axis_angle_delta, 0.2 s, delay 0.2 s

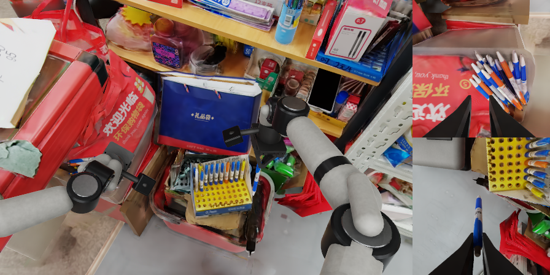R 479 -236 159, -35 6 -93, 93 9 -35, 8. L 477 138 128, 39 11 -91, -83 48 -30, 18. Camera 101 -82 970, 49 -1 -87, 1 -100 2

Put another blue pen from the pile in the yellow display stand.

right position: 0.1 1.1 -4.0; rotation: -0.28 -0.26 0.92 6.1; gripper: 0.2
left position: 2.3 2.2 -1.1; rotation: -0.18 0.42 0.89 24.3; gripper: 2.0
